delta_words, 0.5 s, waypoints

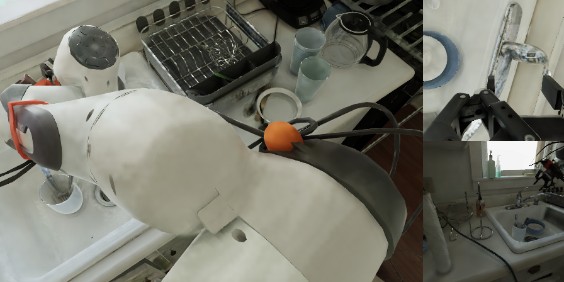R -341 605 432, -51 80 32, -65 -60 46, 55. Camera 816, 0 89 46, 100 0 0

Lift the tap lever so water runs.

R left 51 down 7 away 51 tipaway 4 ccw 5 tipleft 4 open 1
